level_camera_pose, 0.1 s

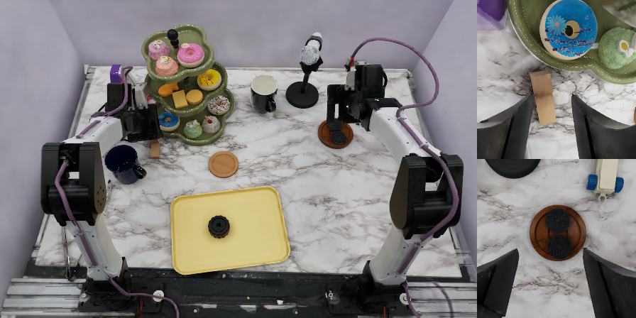R 298 823 639, -3 71 71, 100 0 4, 75. L -253 900 619, 22 78 58, 97 -25 -4, 44. Camera 955, 0 86 51, 100 0 0
R574706410497571571600500504075 L437725405522578558597475496044

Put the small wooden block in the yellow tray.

L435723408520577561597476498044
